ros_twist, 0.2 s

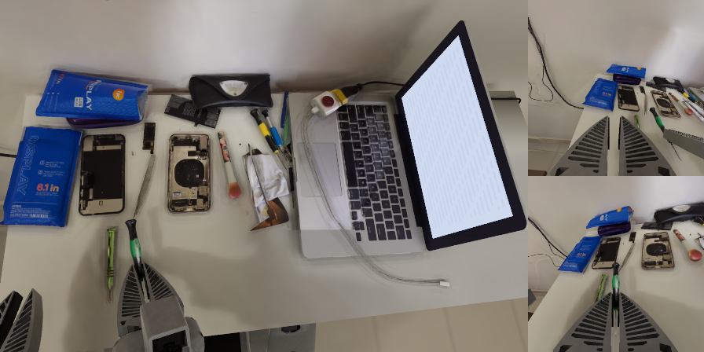R 415 104 49, 70 30 -65, 18 -95 -25, 8. L 387 240 95, 88 -8 -46, 1 -98 17, 17. Camera 369 -2 609, 32 -16 -93, -10 -99 13

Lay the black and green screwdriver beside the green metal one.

right_twist: {linear: {x: -0.001, y: 0.002, z: 0.002}, angular: {x: 0.00, y: 0.00, z: 0.00}}
right_gripper: {position: 0.000}
left_twist: {linear: {x: 0.000, y: 0.000, z: 0.000}, angular: {x: 0.00, y: 0.00, z: 0.00}}
left_gripper: {position: 0.018}
